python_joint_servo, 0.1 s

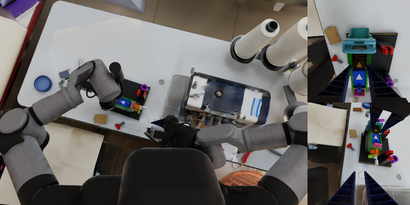R joints -59 -60 97 -134 -1 38 -47, 241 4 140, 28 69 -67, 96 -20 20, 21. L joints -54 46 -54 -98 62 88 -38, 352 155 107, 0 4 -100, 94 -34 -1, 38. Camera 145 -1 1159, 18 0 -98, 0 -100 0
right.servo_j([-1.038, -1.040, 1.692, -2.344, -0.014, 0.659, -0.820])
right.gripper.move(0.021)
left.servo_j([-0.934, 0.806, -0.942, -1.705, 1.090, 1.535, -0.672])
left.gripper.move(0.038)

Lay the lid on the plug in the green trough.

right.gripper.move(0.022)
left.servo_j([-0.927, 0.877, -0.894, -1.774, 1.140, 1.552, -0.684])
left.gripper.move(0.039)
